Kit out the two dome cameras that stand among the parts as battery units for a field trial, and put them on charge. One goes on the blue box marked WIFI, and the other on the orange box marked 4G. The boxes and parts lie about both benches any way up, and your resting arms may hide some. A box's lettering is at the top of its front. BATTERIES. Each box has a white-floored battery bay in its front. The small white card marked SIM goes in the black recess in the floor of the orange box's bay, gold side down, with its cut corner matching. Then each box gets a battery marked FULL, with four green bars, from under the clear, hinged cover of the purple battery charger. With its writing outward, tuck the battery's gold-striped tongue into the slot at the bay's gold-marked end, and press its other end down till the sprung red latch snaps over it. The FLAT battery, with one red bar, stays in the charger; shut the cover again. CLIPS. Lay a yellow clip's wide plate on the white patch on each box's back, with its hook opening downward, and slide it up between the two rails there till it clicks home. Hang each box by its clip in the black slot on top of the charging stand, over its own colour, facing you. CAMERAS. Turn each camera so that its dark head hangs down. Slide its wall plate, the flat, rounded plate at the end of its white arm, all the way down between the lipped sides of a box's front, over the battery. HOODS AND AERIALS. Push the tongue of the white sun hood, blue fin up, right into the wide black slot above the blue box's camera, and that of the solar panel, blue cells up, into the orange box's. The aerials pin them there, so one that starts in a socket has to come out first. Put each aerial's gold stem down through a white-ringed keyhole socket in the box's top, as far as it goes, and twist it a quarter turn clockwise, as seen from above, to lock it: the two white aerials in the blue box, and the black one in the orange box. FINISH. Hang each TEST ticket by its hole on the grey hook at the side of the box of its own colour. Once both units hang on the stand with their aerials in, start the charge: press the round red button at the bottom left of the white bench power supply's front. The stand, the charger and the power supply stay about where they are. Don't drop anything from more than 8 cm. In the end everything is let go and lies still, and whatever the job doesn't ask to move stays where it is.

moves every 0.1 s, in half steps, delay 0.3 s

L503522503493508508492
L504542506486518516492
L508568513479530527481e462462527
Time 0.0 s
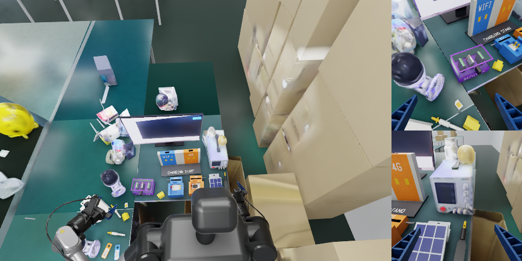C557 R556832365479526594598501522101e575786238 L378803332535556575590500457101e403765240

L511584516472536533485e456454538
L513596511467538536478
L512594515469538536485
L513590517472538535478
L513588517472540535485e474482573
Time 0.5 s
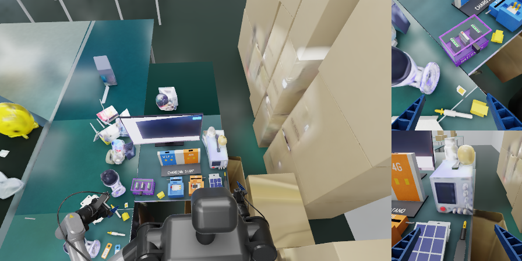C557 R556832365479526594598501522101e575786238 L380818334536575555578509438077e397759247

L511588518472540535487e479488582
L510590516469540536493
L513590519469538536500
L514588521472540535500
L513564517479530525500
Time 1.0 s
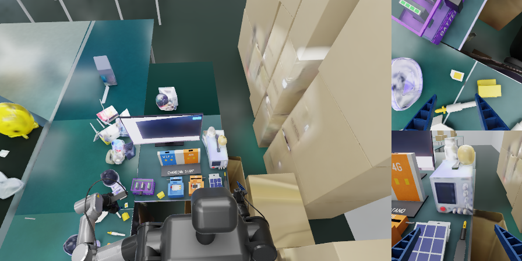C557 R556832365479526594598501522101e575786238 L382842337521595522548510413049e391757264

L511540512487518515500
L502516507494508506500
L503506503e499496510
hold
hold
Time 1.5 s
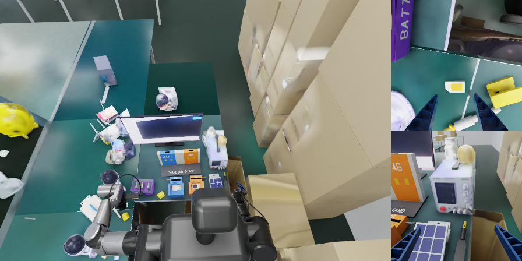C557 R556832365479526594598501522101e575786238 L384858341501600500524500403046e394763282

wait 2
L500502500
L498506499
L498510499
L500512500500500500500
L502508501
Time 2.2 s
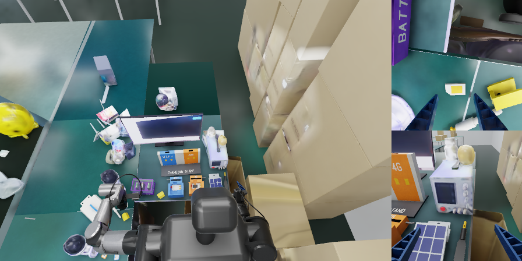C557 R556832365479526594598501522101e575786238 L384859341500600500523500403046e394763283

L500508500
L500510500499500502500
L500510500e498494506
L500510500e498494506
L496506499500498500500
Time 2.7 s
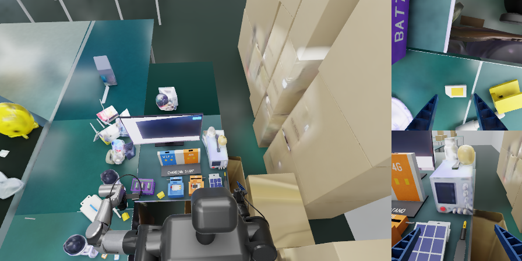C557 R556832365479526594598501522101e575786238 L383861341500600500523500403046e395764283

L498508499
L502510501
L502510501
L502506501
L500506500
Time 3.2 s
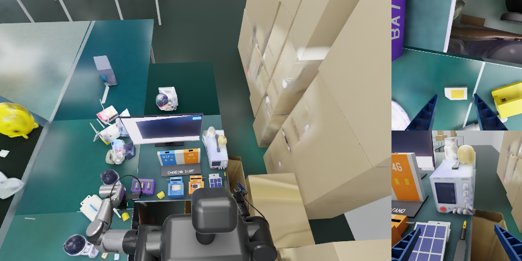C557 R556832365479526594598501522101e575786238 L383863341500600500525500403046e395764284

L500506500
L501508498
L503506499
L503506499
L502508501
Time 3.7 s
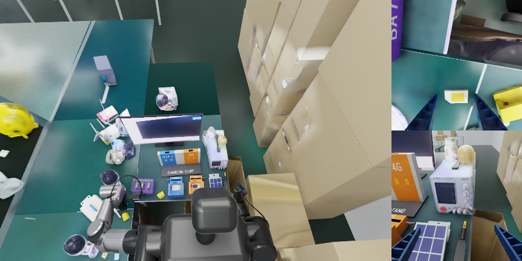C557 R556832365479526594598501522101e575786238 L383864341500600500525500403046e395765285

L500500500
L500500500
hold
hold
hold
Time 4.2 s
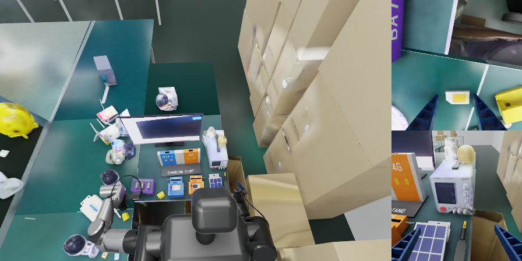C557 R556832365479526594598501522101e575786238 L383865341500600500525500403045e396765285

hold
L500500500500500500495
L500500500500500500495
L501500498500500500494
L501500498500500500494
L500500500500500500494
L500500500500500500494
L500500500500500500494
L500500500500500500494
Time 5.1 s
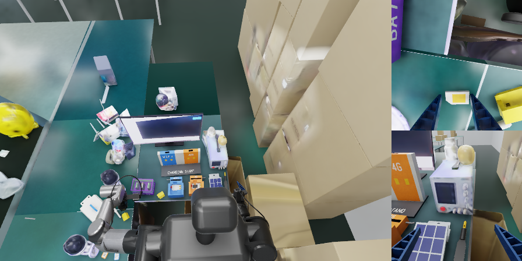C557 R556832365479526594598501522101e575786238 L383865341500600500524500403036e396765285

L500500500500500500494
L500500500500500500494
L500500500500500500495
L500500500500500500495
L500500500500500500507
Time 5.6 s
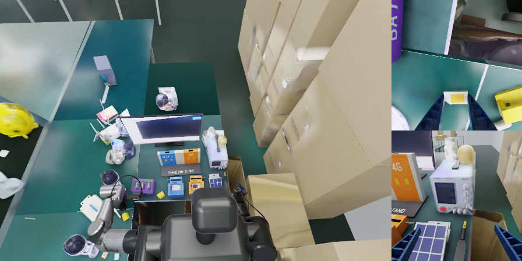C557 R556832365479526594598501522101e575786238 L383865341500600500524500403029e396765285

hold
hold
hold
R480484502494490511491 L500470500
R460470506487478521491 L500442500
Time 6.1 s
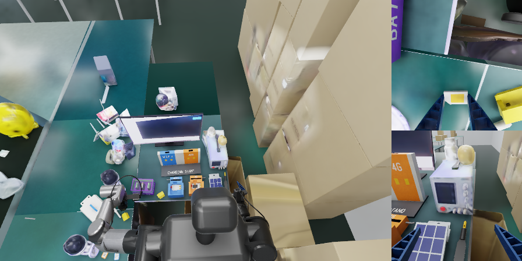C557 R556832365479526594598501522101e579785240 L383865341500600500524500403029e395764285

R427446510482460530477 L522416511507502492500
R408434512477450539482 L547406516510504482500
R407426514478448541473 L573410522515508473500
R409424514478450541481 L591418526519510466500
R413426515476450541473 L599424526521512463500
R417426517478450541481 L598426530521512463500e492478480
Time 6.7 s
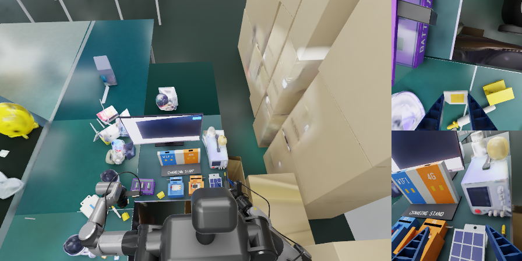C557 R542822366447531579584533543072e612775261 L391847343510599505523502403029e391756280

R418428519477452543483 L599428531521510463500e496488486
R416428519475454542492 L600428529520510465500
R413426520477454543500 L604432530521512461500
R412424517477454545500 L608434531522512459500
R436444517482466534500 L608436531521510461500
